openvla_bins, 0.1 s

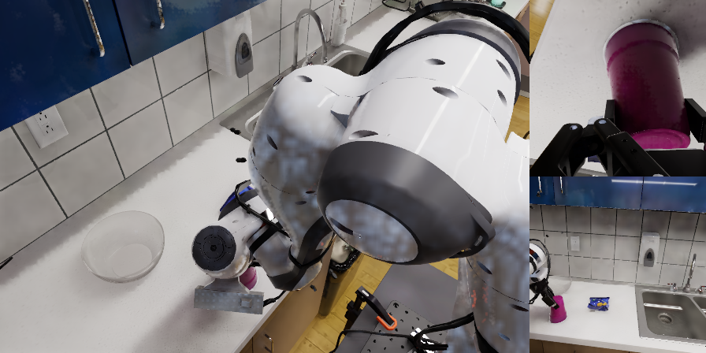R -62 201 905, 4 27 96, -100 -5 6, 65. Camera 881, 0 -70 -72

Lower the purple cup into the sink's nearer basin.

129 125 126 128 128 128 190
